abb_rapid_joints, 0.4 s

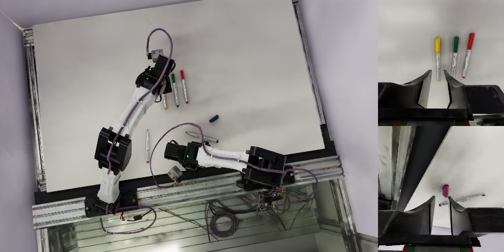R joints 68 101 62 -53 0 -59, 132 -66 31, -1 -3 -100, 81 59 -3, 28. L joints -34 125 104 -47 -12 -32, 410 48 70, 41 -4 -91, 1 -100 5, 31. Camera 15 5 1390, 17 -3 -99, -16 -99 0
T_ROB_R: MoveAbsJ [67.7,101.4,61.8,-52.5,0.2,-58.7], vmax, fine, tool0;
T_ROB_R: g_MoveTo 28.1;
T_ROB_L: MoveAbsJ [-33.7,125.2,103.7,-46.8,-11.6,-32.4], vmax, fine, tool0;
T_ROB_L: g_MoveTo 30.6;

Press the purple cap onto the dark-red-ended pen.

T_ROB_R: MoveAbsJ [67.9,104.6,59.1,-45.4,0.3,-58.6], vmax, fine, tool0;
T_ROB_R: g_MoveTo 27.9;
T_ROB_L: MoveAbsJ [-34.3,120.6,95.5,-43.8,-11.3,-32.2], vmax, fine, tool0;
T_ROB_L: g_MoveTo 36.2;
